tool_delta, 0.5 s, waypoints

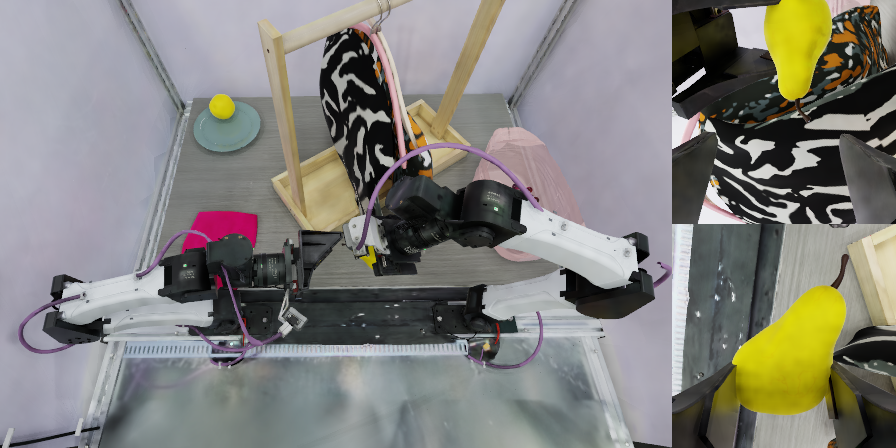R 80 639 260, -61 79 1, -18 -15 97, 56. L -16 612 267, 97 19 12, -21 97 13, 86. Camera 902, -1 89 46, 100 1 0

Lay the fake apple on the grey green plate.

R526509501496507494459 L505500506499502504501
